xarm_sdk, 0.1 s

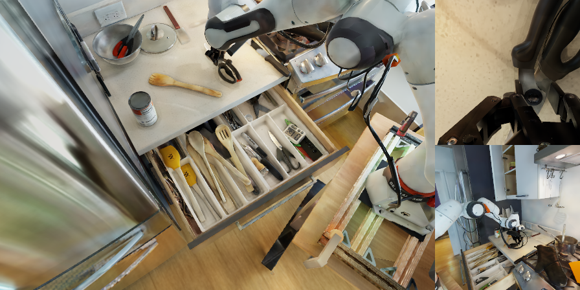R 747 -76 30, 6 -2 -100, 1 100 -2, 34. Camera 247 537 880, 28 -34 -90, -77 -63 0
arm.set_servo_cartesian([747.3, -75.9, 29.6, -178.7, 3.7, 179.3])
arm.set_gripper_position(327)

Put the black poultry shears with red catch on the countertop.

arm.set_servo_cartesian([752.5, -61.0, 27.7, -180.2, 2.8, 179.6])
arm.set_gripper_position(3)
